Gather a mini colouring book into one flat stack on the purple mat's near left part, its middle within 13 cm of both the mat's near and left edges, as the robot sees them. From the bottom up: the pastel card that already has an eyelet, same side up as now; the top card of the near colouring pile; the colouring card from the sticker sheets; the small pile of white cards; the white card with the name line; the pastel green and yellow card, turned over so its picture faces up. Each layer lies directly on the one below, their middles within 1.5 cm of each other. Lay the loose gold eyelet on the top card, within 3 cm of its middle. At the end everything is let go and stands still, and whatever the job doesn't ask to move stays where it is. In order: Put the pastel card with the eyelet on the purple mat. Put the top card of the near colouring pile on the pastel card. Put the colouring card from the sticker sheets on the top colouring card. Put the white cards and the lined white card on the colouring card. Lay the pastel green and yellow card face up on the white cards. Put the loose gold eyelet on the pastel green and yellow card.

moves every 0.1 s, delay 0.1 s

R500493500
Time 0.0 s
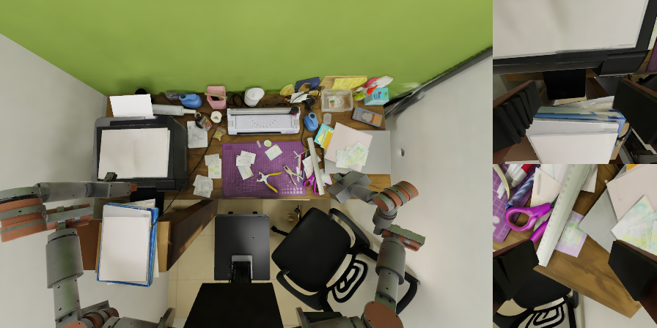C585 R609702250500597523579486559072e651683197 L386660243501600500600499497072e335639217

R500484501
R491481506e504478514
R482480511e500474520
R490486508
R497494504
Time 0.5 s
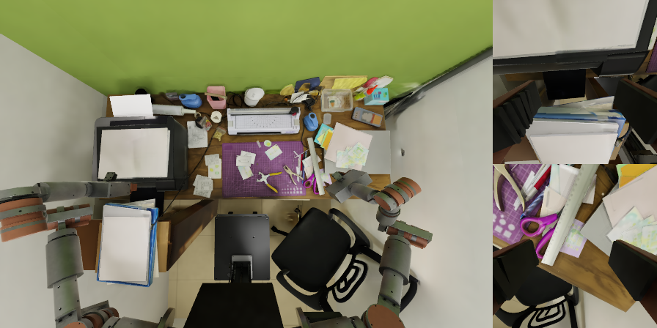C585 R605695252501597523579485559072e651677203 L386660243501600500600499497072e335639217

R500498501
R500498501
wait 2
R499500501500501501500e499500501
R495502504499504502500e496501502
R488504508498507504500e491501506
R482505511497510506500e487502508
R477507513496513507500e483502510
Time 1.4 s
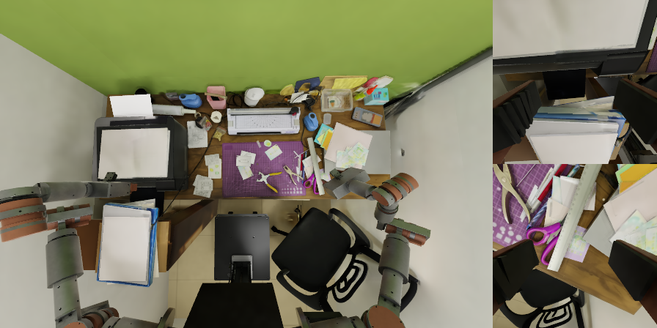C585 R602696254499598522583489555072e649677204 L386660243501600500600499497072e335639217

R472509516495516508500e479502512
R467510518494518508500e476501514
R463511519494519507500e472499515
R460513518493520506500e470498516
R457514518493522505500e467495517
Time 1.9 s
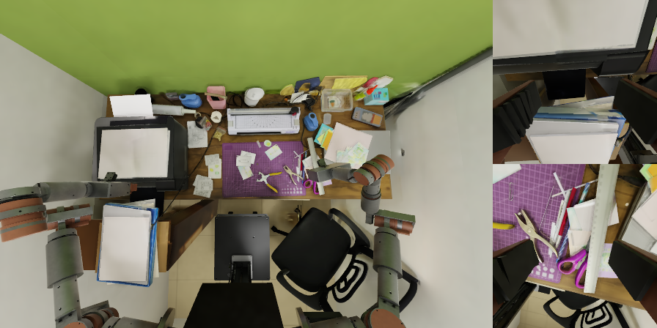C585 R585702264490599513598507521072e635677212 L386660243501600500600499497072e335639217

R456514517493523503500e465493517
R456514516493523501500e463490517
R456514514494522499500e463488516
R458513513496522497500e463487514
R461512512497523496500e463485512
